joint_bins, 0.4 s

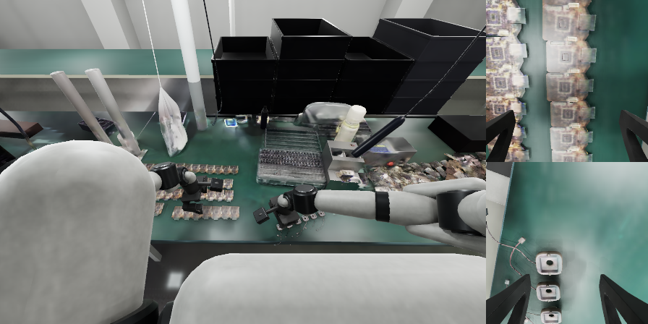R joints -34 36 -76 -101 -32 41 -56, 391 -78 41, 1 1 -100, 94 34 2, 57. L joints -20 59 -43 -108 -17 25 -60, 443 219 85, 0 -21 -98, -100 2 0, 89. Torso joints 708. Base. Camera 66 61 694, 69 0 -72, 0 -100 0

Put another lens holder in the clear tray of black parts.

132 128 125 127 127 130 132 165 128 128 128 128 128 128 128 253 128 128 128 128
